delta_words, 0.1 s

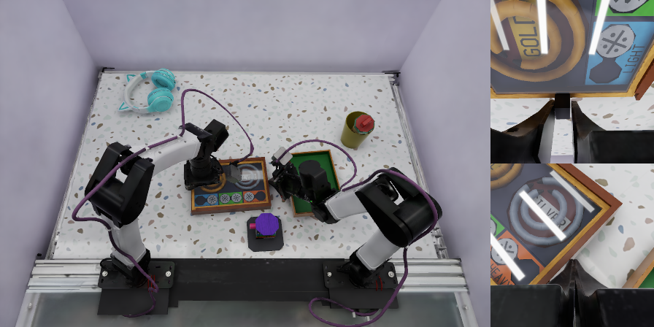R 93 937 450, -67 45 58, 66 1 75, 0. L -150 926 430, -3 100 -2, 9 -2 -100, 16. Camera 964, 1 88 48, 100 -1 0

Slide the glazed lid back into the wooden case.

R left 2 up 1 near 1 tipaway 0 L right 4 up 1 away 4 tipaway 1 tipright 1 close 16
